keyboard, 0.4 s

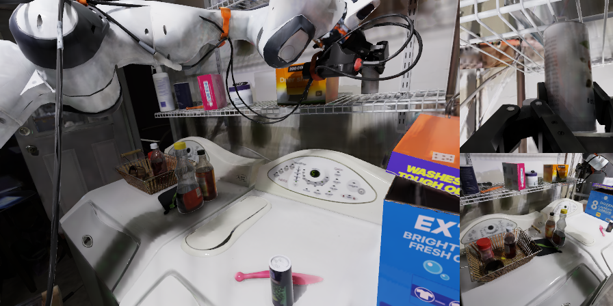R 371 12 640, 73 54 43, -50 -1 87, 41. Camera 417, -4 29 96, 99 12 0

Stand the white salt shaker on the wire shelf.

> a1 f1 x22
